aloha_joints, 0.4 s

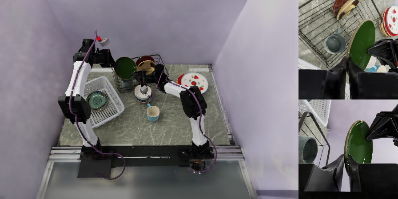R joints 29 123 85 29 -60 -100, 444 93 225, 0 100 -8, -5 8 100, 11. L joints -1 110 115 -49 34 -4, 477 198 289, 59 -57 -57, -37 -82 44, 5. Camera -178 3 969, 51 -2 -86, -1 -100 1
[-0.024, 1.920, 2.005, -0.849, 0.589, -0.074, 0.06, 0.509, 2.154, 1.486, 0.514, -1.049, -1.745, 0.12]

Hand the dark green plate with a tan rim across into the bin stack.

[-0.024, 1.919, 2.005, -0.848, 0.585, -0.072, 0.00, 0.508, 2.156, 1.489, 0.508, -1.049, -1.751, 0.00]
